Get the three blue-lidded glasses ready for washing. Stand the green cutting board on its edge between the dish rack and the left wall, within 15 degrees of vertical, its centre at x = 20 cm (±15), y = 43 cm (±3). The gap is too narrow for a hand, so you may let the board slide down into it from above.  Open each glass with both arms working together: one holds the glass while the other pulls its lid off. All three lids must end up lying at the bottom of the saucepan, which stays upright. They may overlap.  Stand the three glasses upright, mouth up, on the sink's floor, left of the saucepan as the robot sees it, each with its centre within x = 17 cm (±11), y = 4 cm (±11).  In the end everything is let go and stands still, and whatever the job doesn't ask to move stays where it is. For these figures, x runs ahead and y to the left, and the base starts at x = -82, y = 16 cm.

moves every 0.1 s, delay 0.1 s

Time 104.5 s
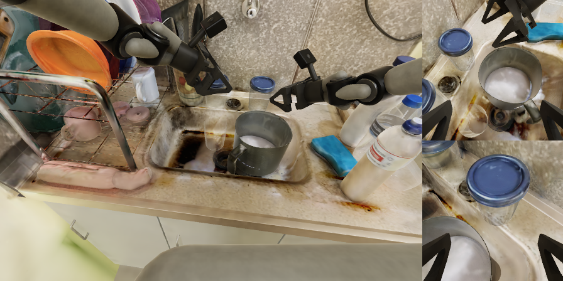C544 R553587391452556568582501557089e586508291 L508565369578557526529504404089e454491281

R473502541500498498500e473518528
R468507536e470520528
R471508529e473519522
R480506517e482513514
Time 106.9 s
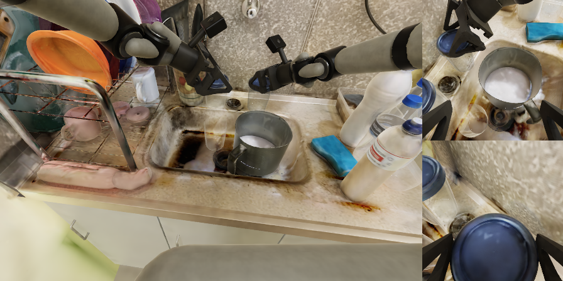C544 R540587408451558565581501559084e575514301 L508565369578557526529504404089e454491281

R507464506
R503473505
R499483504
R499491502
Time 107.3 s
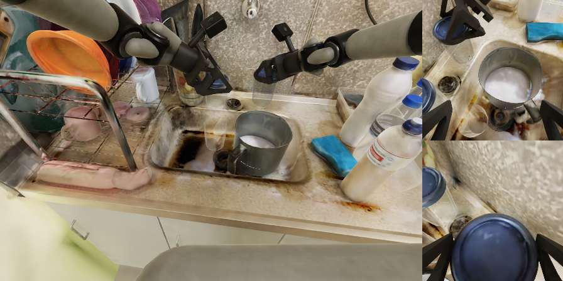C544 R543580409452558566581500559084e575511299 L508565369578557526529504404089e454491281

R499492502
R498492502
R498492502
R498494501
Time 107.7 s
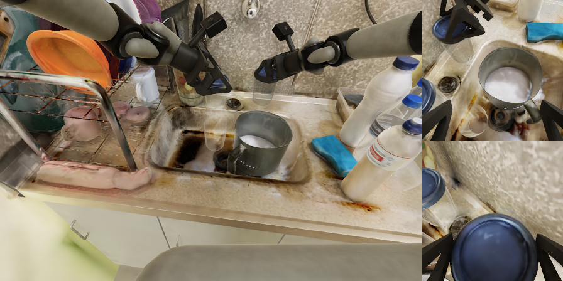C544 R543579409452557566581500559084e575511299 L508565369578557526529504404089e454491281

R499496501
R500499500
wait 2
R498498499500499501490e500499500
R491494497501494502490e501498499
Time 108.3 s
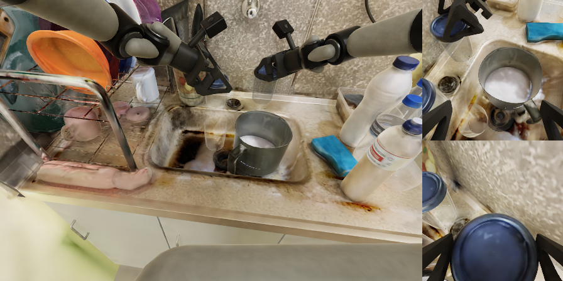C544 R543578409451557566581500559084e575511299 L508565369578557526529504404089e454491281

R483488493503486504490e503497498
R476482488505479505490e504497497
R473479480505475505490e505496496
R473479472505471504490e506495495
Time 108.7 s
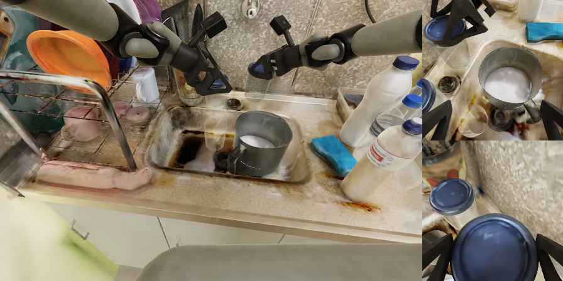C544 R534573404431550552562503578084e577510298 L508565369578557526529504404089e454491281

R474480464505468503490e506495495
R480483459505468502490e506495495
R485487455503469500490e506496495
R492493455502471498490e506496496
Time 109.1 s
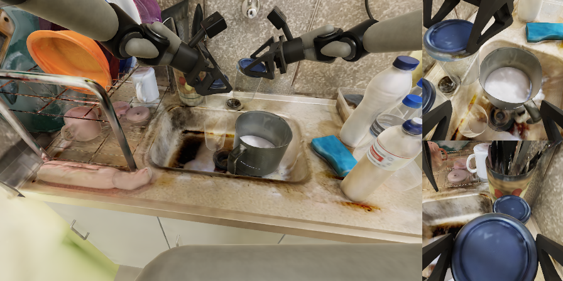C544 R524565388413545518520499598084e579508296 L508565369578557526529504404089e454491281

R498496459502475498490e505497496
R500497469501481498490e503498497
R502500480500488498490e502498499
R501502491500495499490e501500500
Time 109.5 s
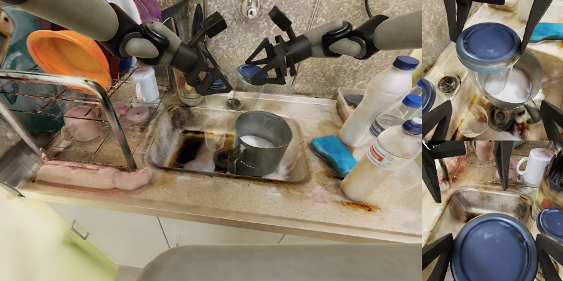C544 R524564375412546494492498600084e580507295 L508565369578557526529504404089e454491281

R501501498
R501502499
R500502499
R500502498
R500502499
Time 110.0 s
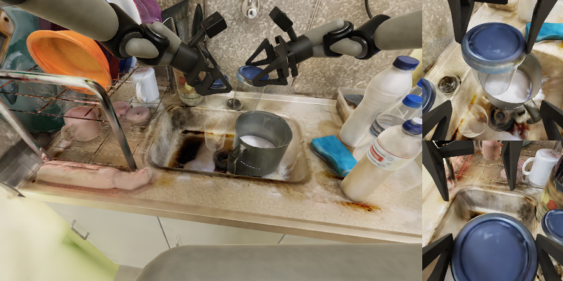C544 R524564374412547494492498600084e581507295 L508565369578557526529504404089e454491281

hold
hold
hold
hold
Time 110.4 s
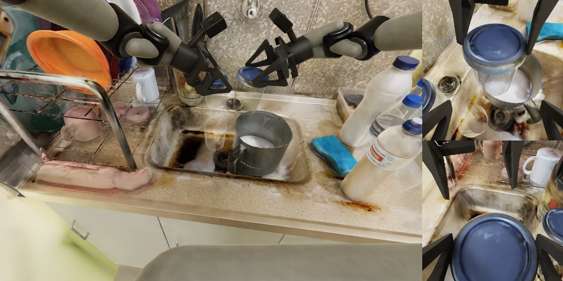C544 R524564374412547494492498600084e581508295 L508565369578557526529504404089e454493283

hold
L512507504500502499500e501507510
L537524512501505497500e503526529
L557538518502506494500e506544543
L550537512500504494500e506541536
L522523504499501497500e503521517
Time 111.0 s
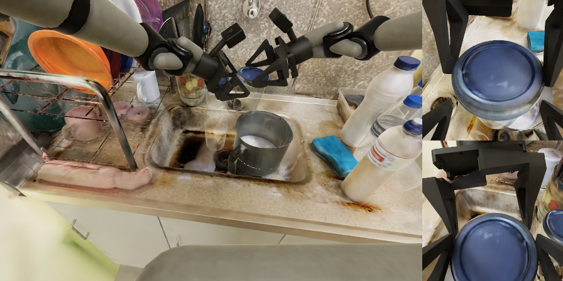C544 R524564374412547494492498600084e581508295 L526576373583551521522504403089e455501291

L502506503
L497495506
L499496503
L500496503
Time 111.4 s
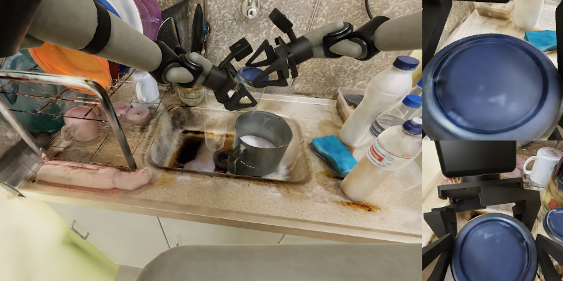C544 R524564374412547493492498600084e581508295 L526579374583551521523503403089e455505295

L500496503
L500497502
L500497501
L500498501
hold
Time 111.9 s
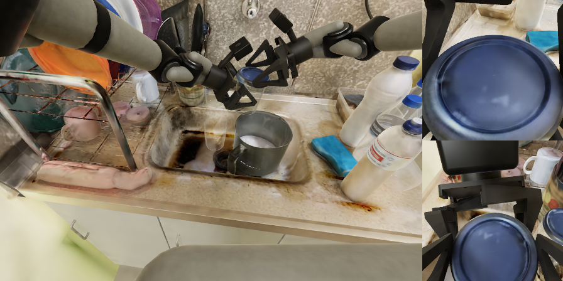C544 R524564374412547493492498600084e581508295 L526578374583551522523504403089e456505295

hold
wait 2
L500499500500500500466
L500499500500500500466
L500499499500500500479
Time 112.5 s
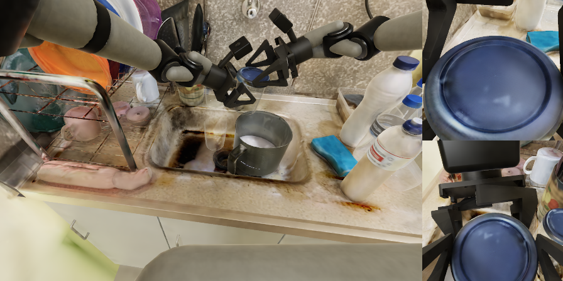C544 R524564374412547493491498600084e581508295 L526578374583551522524504403072e456505295

L501499499500500500484
L501499499500500500484
L500499500500500500484
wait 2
R501496500
R501493500
R501489500
R502486500
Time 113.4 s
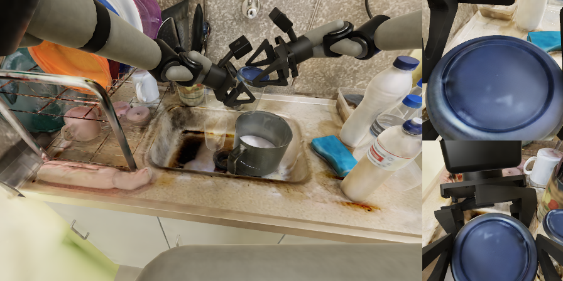C544 R524563374412547493491498600084e581507295 L526577375583551523524505403072e456505295

R501485499
R501486499
R501491499
R501495498
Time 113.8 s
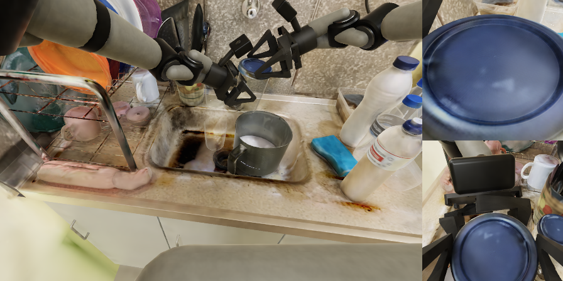C544 R525558374412547494491496600084e581505293 L526577375583550523524505403072e456505294

R501496499
R500494499
R500494499
R501495499
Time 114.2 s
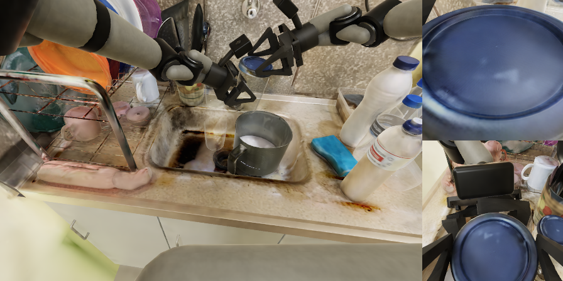C544 R525557374412547494491496600084e581504293 L526577375583551523524505403072e456505294

R501498499
hold
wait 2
L500499501500498500490e500499500
L498499504499493498490e500497499
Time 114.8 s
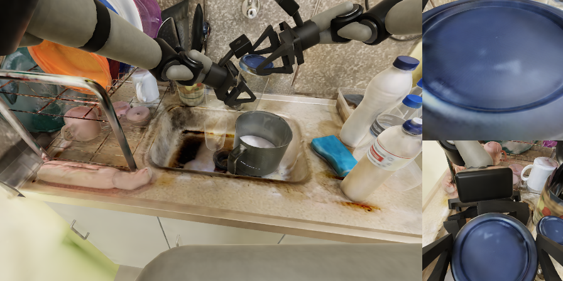C544 R525556374412547494491497600084e581504293 L526578375583551525526505404072e455505294

L493500508499486497490e499496497
L487502511499480497490e498494495
L481501514499474497490e498492494
L471504513498470498490e498491493
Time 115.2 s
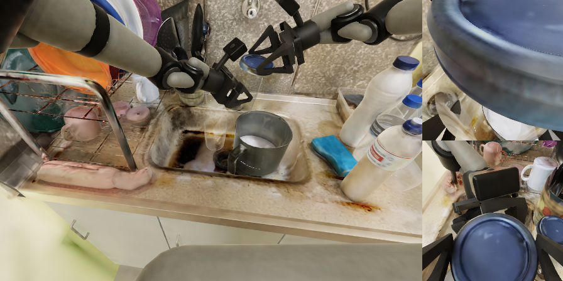C544 R525556374412547494491497600084e581504293 L521580379575549545550501414072e455504293

L462509509496468500490e497491492
L455512504495467502490e497491492
L451514498495467504490e498491492
L451516492494470505490e498492493
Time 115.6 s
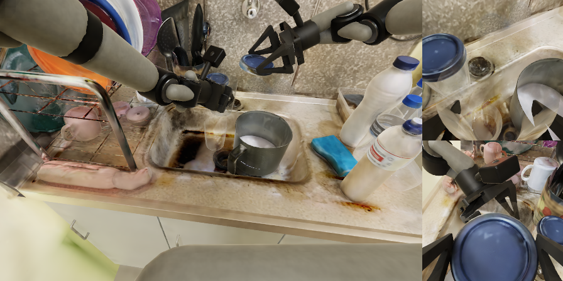C544 R525556374412547493491497600084e581504293 L500588380541556572587498451072e454501290

L456513489495475505490e498493494
L465507489496481504490e499493495
L479502493498488503490e499495496
L492497499500495501490e500497498
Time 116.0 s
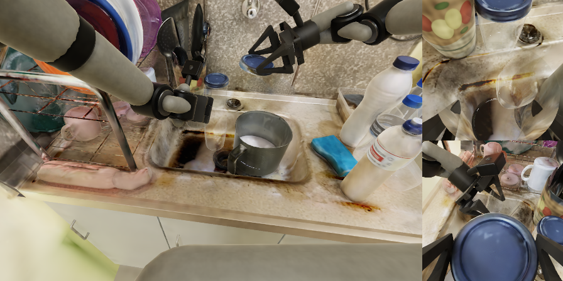C544 R525556374412547493491497600084e581504293 L488593375521562575596501472072e454500289

L498496501
L500495501
L500495501
L500496501
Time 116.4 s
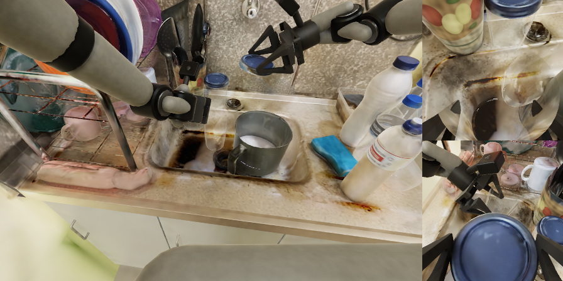C544 R525556374412547493491497600084e581504293 L488593375520562575596501473072e454499289

L500497501
L500497501
L500498500
hold
hold
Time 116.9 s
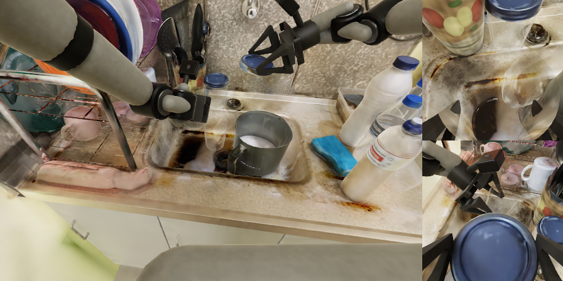C544 R525556374412547493491497600084e581504293 L488592375520562576596501473072e454500289

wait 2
L497506505501499500490e500505505
L489525516502497500490e502522517
L482551525502494500490e505544529
L482573524502493499490e508561534
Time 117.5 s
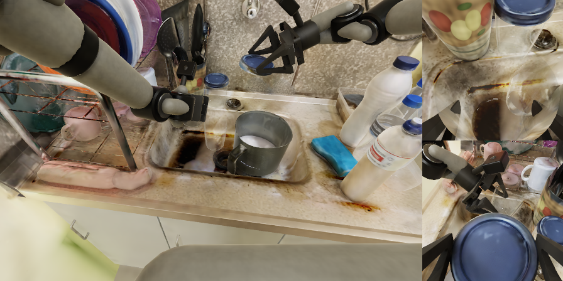C544 R525556374412547493491497600084e581504293 L483599383517558580598501479072e454508293

L488579516502495499490e511567529
L496569507502497499490e511560520
L503547501501498499490e509541511
L505519500e505517504
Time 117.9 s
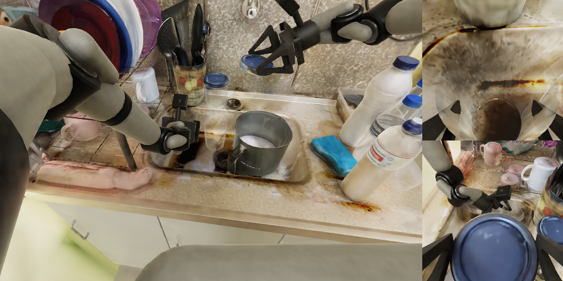C544 R525556374412547493491497600084e581504293 L479626386512556582599501485072e457527302

L503503501
L500497503
L499498503
L499498503
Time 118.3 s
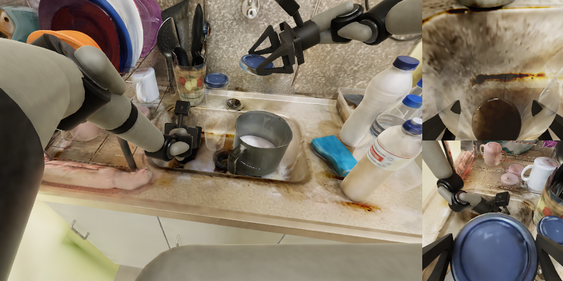C544 R525556374412547493491497600084e581504293 L480626387512555582599501485072e458531303

hold
hold
hold
hold
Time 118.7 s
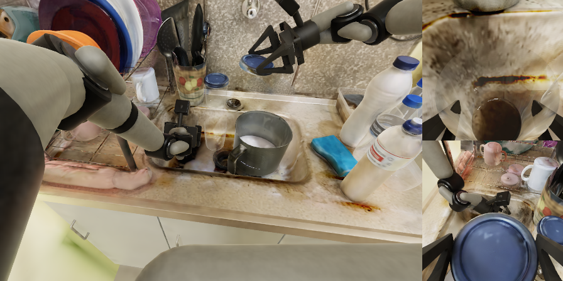C544 R525556374412547493491497600084e581504293 L480626387512555583599501485072e458531303

hold
L501499499500500500519
L500499500500500500519
L501499500500501500515
hold
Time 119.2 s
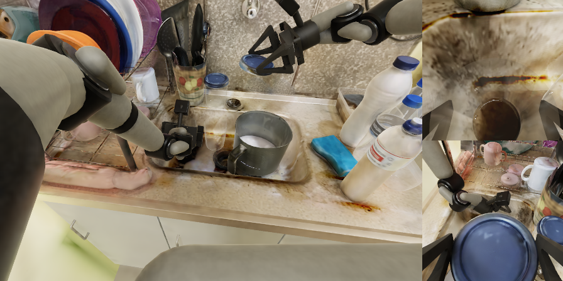C544 R525556374412547493491497600084e581504293 L479626387512555583599501485089e458531303

hold
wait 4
L500490500
L501479500500502500500
L503465500500503499500
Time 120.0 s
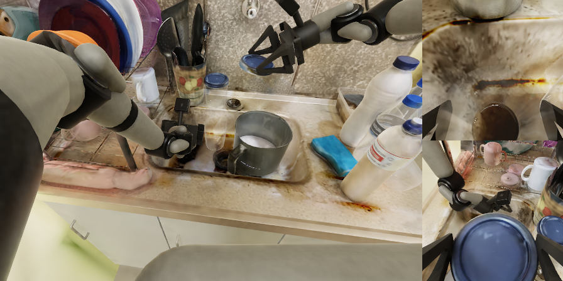C544 R525556374412547493491497600084e581504293 L481622388513554583599501483089e457527302

L502459499500503499500e481470488
L504451498501503499500e478468484
L503449495501503499500
L505450491501504499500
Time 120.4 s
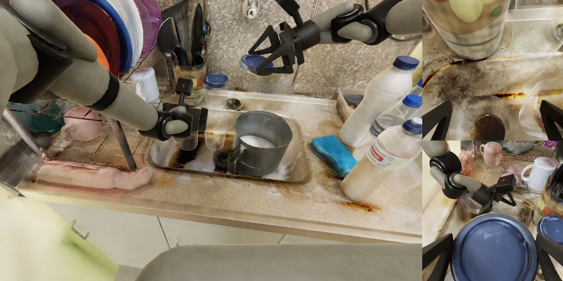C544 R525556374412547493491497600084e581504293 L483604387519554582597499478089e452515297

L511448491502505499500
L515449488502506499500e485471477
L517449487502506498500e484474476
L513453484502505499500
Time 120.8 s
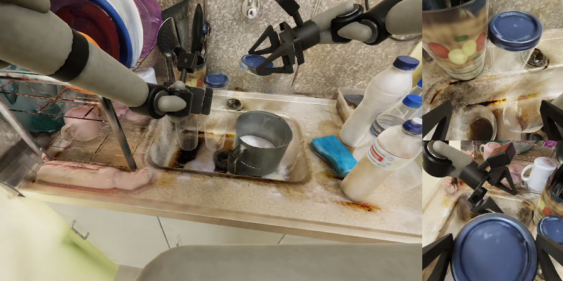C544 R525556374412547493491497600084e581504293 L491582382529550582595498468089e448501287

L514455482502505499500
L516465489503510498500
L515475498504514498500
L511484502504516499500
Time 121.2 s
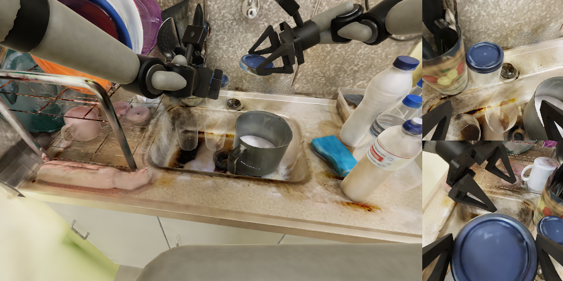C544 R525556374412547493491497600084e581504293 L498569378541546579589498455089e446495281

L508487503504517499500
L506488501504518500500
L506488499503518500500
L505490496502517501500e491503497
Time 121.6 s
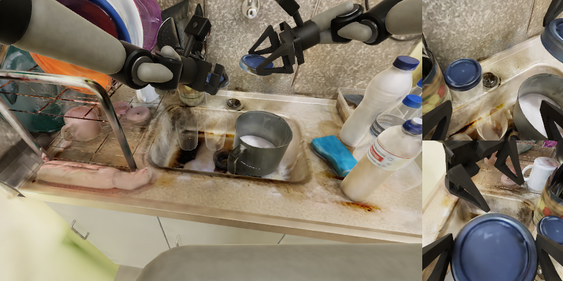C544 R525556374412547493491497600084e581504293 L503564378563542565571501430089e444495279

L504490495502517502500e491503497
L500495492501517502500
L497499489500517503500
L496499487499516504500
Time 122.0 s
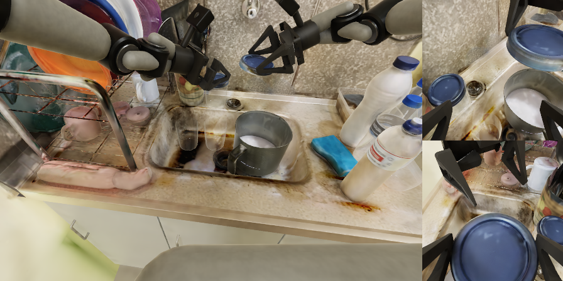C544 R525556374412547493491497600084e581504293 L504562374575544549553505415089e443495278

L495498488499514504500
L495498492500510503500
L495498494500507502500
L496499494499507502500
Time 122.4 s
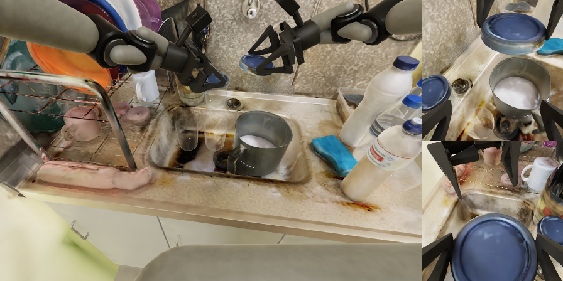C544 R525556374412547493491497600084e581504293 L503562370580548535538505407089e442495278

L495498494500507502500
L494498495500506502500
L496498494500506502500
L496498496500504501500
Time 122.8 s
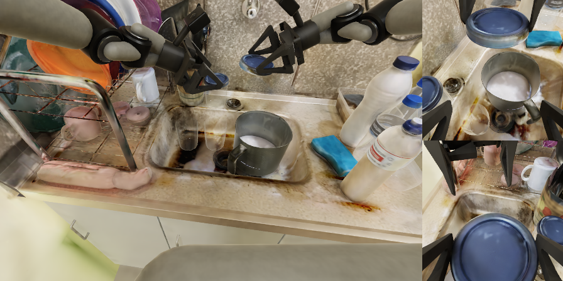C544 R525556374412547493491497600084e581504293 L502562367582551526528505404089e442495278

L497498499
L498498501
L498499501
L498500500
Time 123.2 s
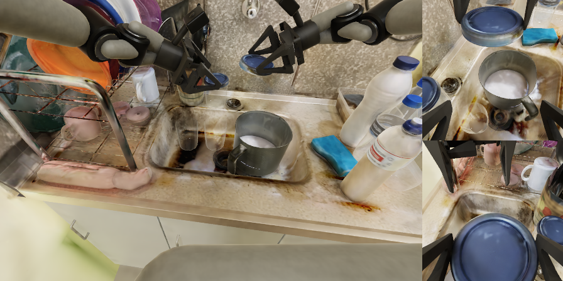C544 R525556374412547493491497600084e581504293 L502562367582551525527505404089e442495277

L498499500
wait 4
R500506497501499497490e499498500
R501523488501495489490e497497499
R505545478502490478490e494495499
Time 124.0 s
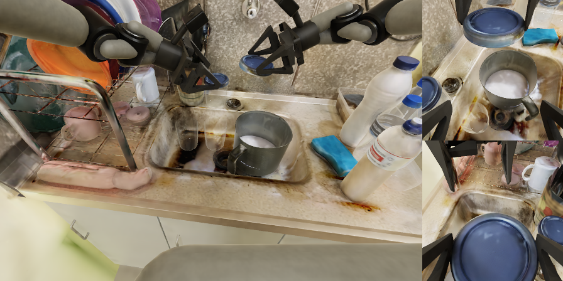C544 R526560372415552491488498599084e580503293 L502562367582551525527505404089e442495277

R510554474504488473490e492494499
R514551473505486473490e491493499
R516540478505487477490e492493499
R512524487504491485490e494495499
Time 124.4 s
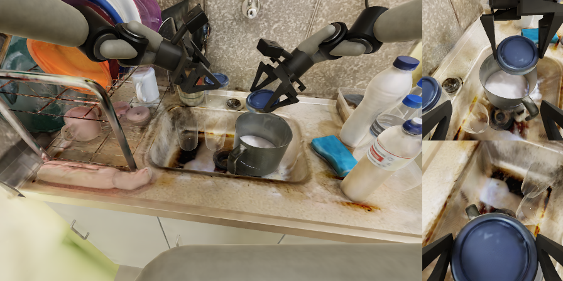C544 R532581362442580482471500596084e578502292 L502562367582551525527505404089e442495277

R504509495502496494490e497497500
hold
hold
hold
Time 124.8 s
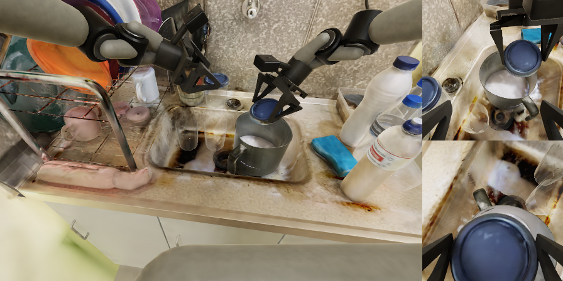C544 R533583360447582481468501595084e577501292 L502562367582551525527505404089e442495277

hold
hold
hold
hold
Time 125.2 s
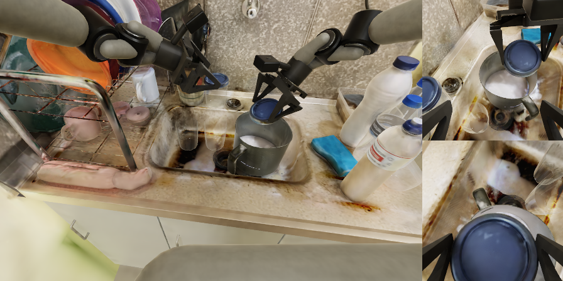C544 R533583360447583482467500595084e577503293 L502562367582551525527505404089e442495277

hold
R500512504500502499490e498506505
R498544514500507497490e494522517
R496582519499513495490e489543529
R493607513498514494490e486557532
R490600504499511494490e485556526
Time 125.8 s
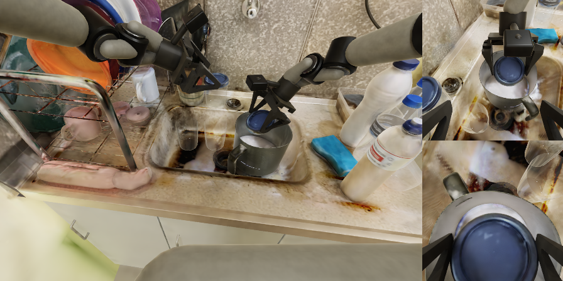C544 R532609368450586491481499598084e574513299 L502562367582551525527505404089e442495277

R491567499500508496490e489539515
R496528499500504498490e495516505
R501503503
R505497505
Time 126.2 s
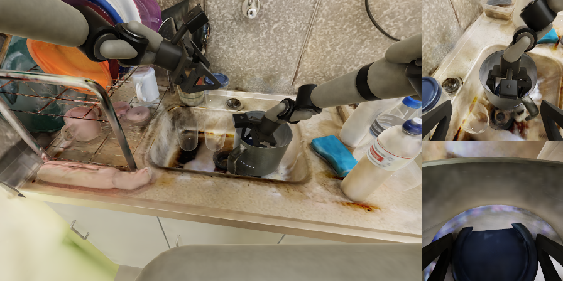C544 R529628366453588493487501599084e570525305 L502562367582551525527505404089e442495277

R504498504
R504499503
R503499503
R502499502
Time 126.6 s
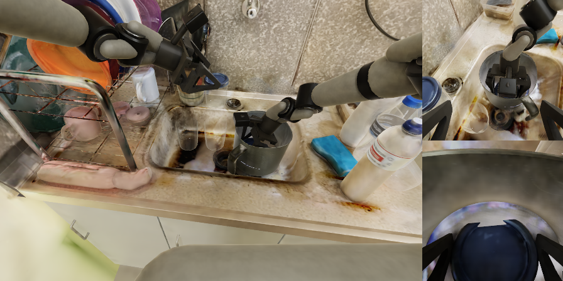C544 R529627367454588494487500599084e570525305 L502562367582551525527505404089e442495277

R501499501
hold
hold
hold
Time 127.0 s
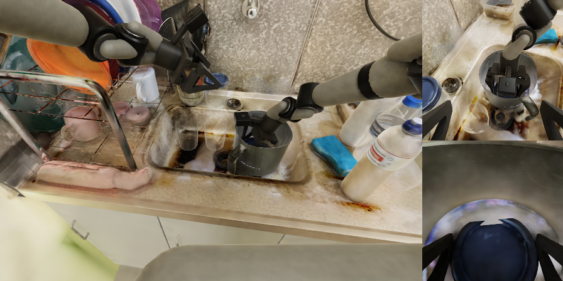C544 R530627367454588494488500599084e570525305 L502562367582551525527505404089e442495277

hold
R500499500500500500514
R500499500500500500507
R500499500500500500506
hold
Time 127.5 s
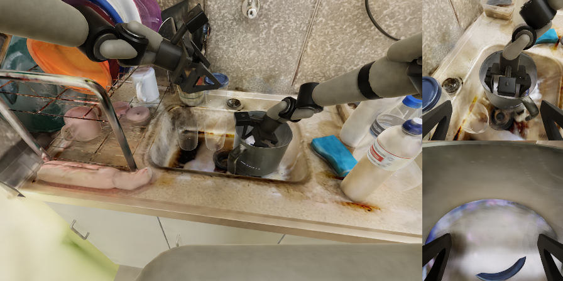C544 R530627367454588494488500599089e570525305 L502562367582551525527505404089e442495277

hold
hold
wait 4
R499481500500497501500e505489497
R497440497501492504500e515465487
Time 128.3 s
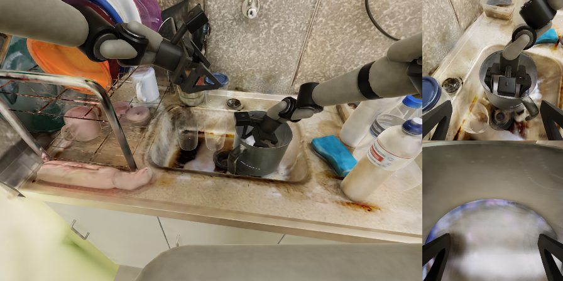C544 R530626367453588494487500599089e572521303 L502562367582551525527505404089e442495277

R494403493502486505500e521446476
R496410497504488503500e517452475
R499455498503494501500e508476486
R502496493
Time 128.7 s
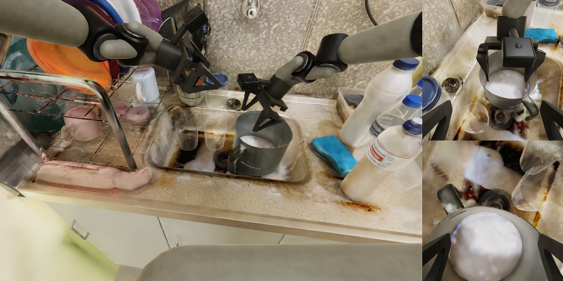C544 R527593368449586493475493597089e577509297 L502562367582551525527505404089e442495277

R501509490497498500500
R500504493
R499502494
R499501495
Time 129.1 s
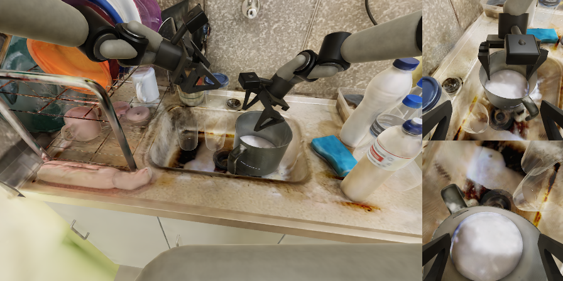C544 R527596366449586491474495596089e577508297 L502562367582551525527505404089e442495277

R500501496
R500500498
hold
hold
